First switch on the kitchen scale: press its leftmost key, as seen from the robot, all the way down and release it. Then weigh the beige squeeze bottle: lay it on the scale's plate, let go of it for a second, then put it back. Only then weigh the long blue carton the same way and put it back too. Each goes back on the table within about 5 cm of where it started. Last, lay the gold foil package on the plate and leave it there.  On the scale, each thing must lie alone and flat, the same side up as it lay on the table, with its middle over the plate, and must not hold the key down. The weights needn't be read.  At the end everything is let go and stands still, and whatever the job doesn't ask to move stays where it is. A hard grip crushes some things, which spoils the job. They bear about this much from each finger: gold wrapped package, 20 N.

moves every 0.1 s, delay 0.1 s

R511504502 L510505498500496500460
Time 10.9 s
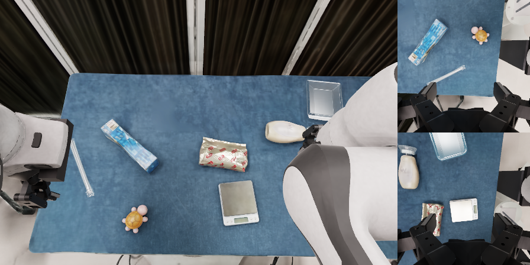C568 R558641285499600497503497400085e561553169 L433636285500600502501502400085e436554165

R522509504 L521511496500493500460
R544518508500502500500 L543522491500484500460
R565528510500502499500 L562532487500476499460
R582538512500503499500 L576542483499468499460
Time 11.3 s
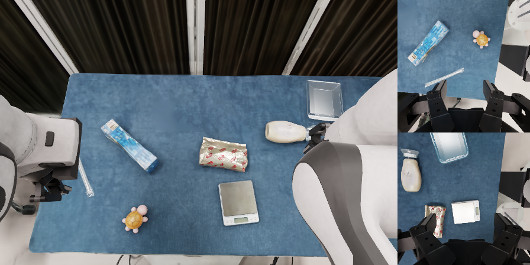C568 R568643288498600500500500400085e561551173 L445640284499600502517503401036e438554165

R589543512499504499500 L581547480499462499460
R590547513499504498500 L582548479499457498470
R590548513498504498500 L581549481499453498485
R584550513498503498500 L581549482499451498500
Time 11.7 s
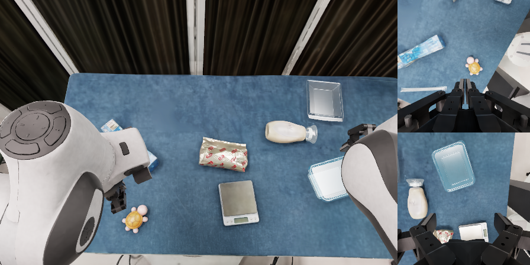C568 R593655292498600502494502400085e563548185 L470652278499600503557503418001e443554166

R580551514497502498500 L581550483498450498500
R564553512497501498500 L583550483497450498500
R549554510497501498500 L584550483496450497500
R530548506497500498500 L585549485496452496499
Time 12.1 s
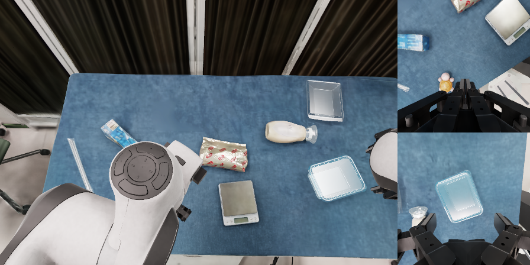C568 R610668295499600502491502400085e566546199 L490664273497600505587505451001e448552173

R515541504 L586549487496454496499
R507526503 L582552489495459495499
R504514502 L572553490494465496499
R502505502 L555540494494476495499
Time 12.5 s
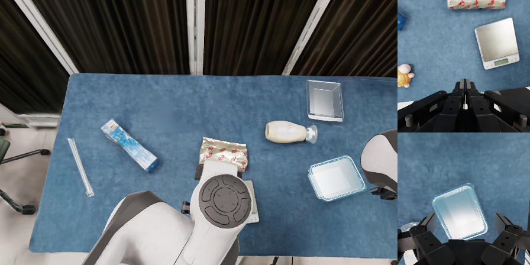C568 R613677295501600500491500400085e568546210 L512679269495600506600506492001e454549189

R502502502 L542530497493484494499
R501501502 L531524499493490493499
R501502501 L528532497494492493499
R501503500 L524535493493494493499e473519601
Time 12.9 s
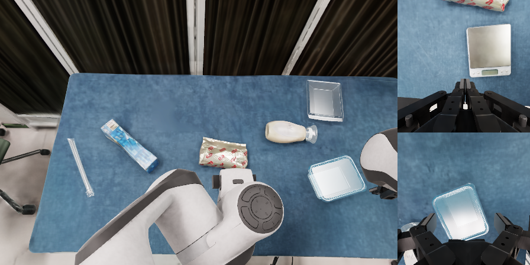C568 R613677296500600501492501400085e569546211 L521687271496600507600503506001e452549217

R502503499 L518540489492496494499
R502503499 L511533488493498497499
R502502500 L508520492495500498499
L506508497
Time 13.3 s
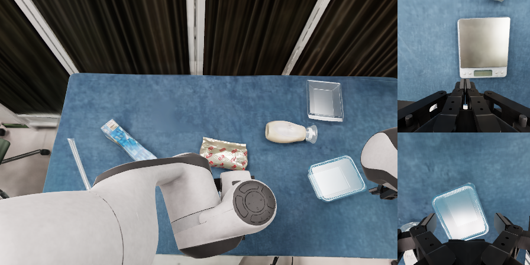C568 R613678296500600500492500400085e569546211 L524696268500600500600500508001e447552232

L505502501
L504501501
L503502500
L502502500
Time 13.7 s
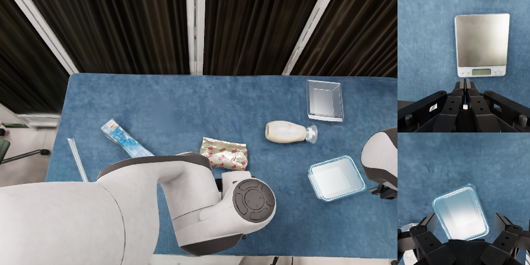C568 R614678296500600500492500400085e569546212 L525695268500600500600500507001e447553235

L502502499
L501502499
L501502499
L501502499
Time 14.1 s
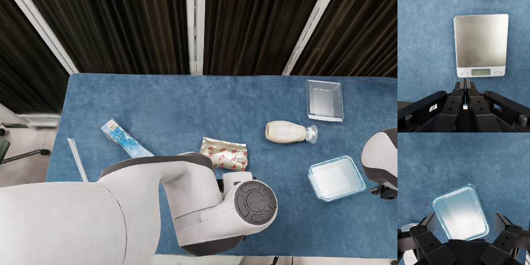C568 R614678296500600500492500400085e569546212 L525696268500600500600500508001e447553235

hold
hold
hold
hold
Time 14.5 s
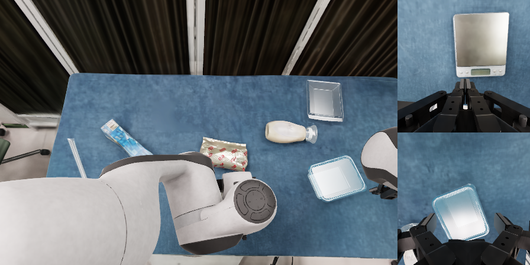C568 R614678296500600500492500400085e569546212 L525696268501600499600499508001e447554236

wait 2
L498506501501498501499
L497512502501496501499
L497521500500496500499
L498527498499497499499
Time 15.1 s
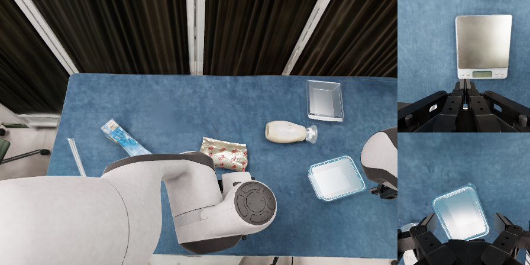C568 R614678296500600500492500400085e569546212 L524698269499600501599501510001e448555238

L500527497
L501525497
L503518499
L504513501
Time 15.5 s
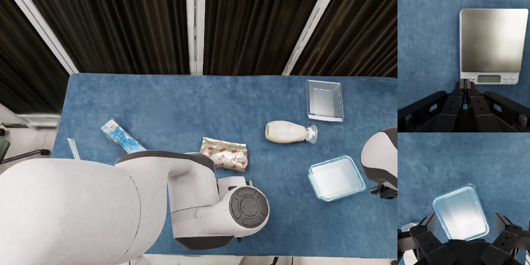C568 R614678296500600500492500400085e569546212 L523706267499600500599501512001e450558243

L505508502
L504506502
L503506501
L501506500
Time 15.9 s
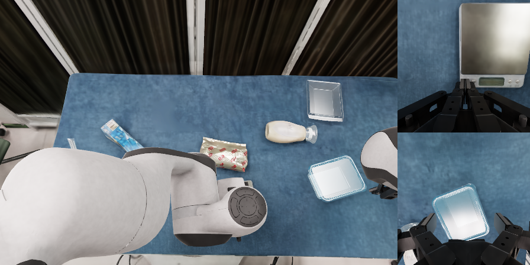C568 R614678296500600500492500400085e569546212 L523709268499600500599501512001e451560246

L501506500
L501506500
L501506500
L501506500
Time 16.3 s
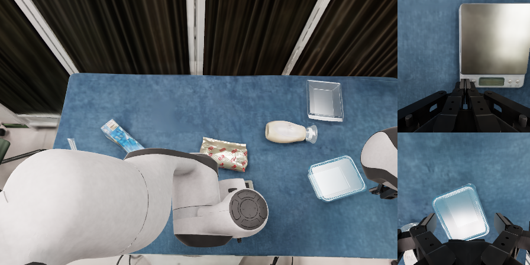C568 R613678296500600500492500400085e569546212 L523709268499600501599501511001e451560245

L501506500
L501506500
L501506500
L501506500
L501506500
L501506500
L501506500
L501506500
L501506500
R492500507 L501495500
R485500515 L501484500
R470502531 L500461500499503499540
R459503545 L498439501499507499540
R449505559 L486430510501516500540
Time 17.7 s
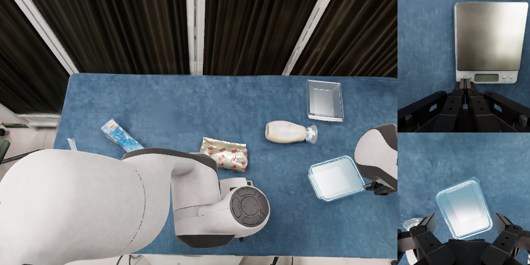C568 R605677303499600502492502400085e567546214 L528699267505600496600496508019e448556239

R462508548 L471442515504520503540
R461512552 L455461517506521507540e524468391
R477513536497501499500 L451476513506521508535e543480384
R488511525497501499500 L460485508505517507524e544489399
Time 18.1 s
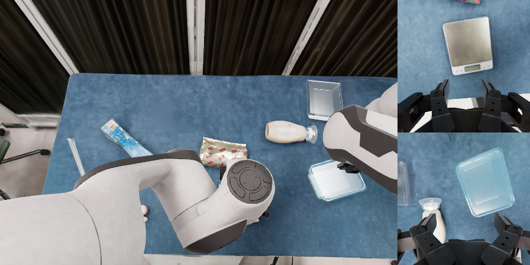C568 R593677314500600502493502400085e566547219 L524686271506600494599494490060e446550224

R479512534497501500500 L454483519508527506512e533494415
R465513547 L446480530508536505500
R453519558 L438486537506544503500
R446527563497501499500 L435492539503547502500
